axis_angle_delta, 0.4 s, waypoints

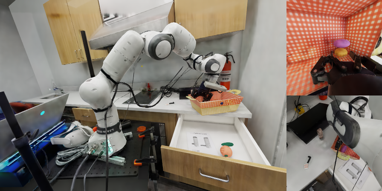R 561 296 233, -39 6 -92, -92 -9 38, 71. Camera 268 -541 573, -11 96 -27, 99 8 -13

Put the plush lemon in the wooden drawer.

position: 0.1 -0.2 -0.9; rotation: 0.29 -0.72 0.63 1.1
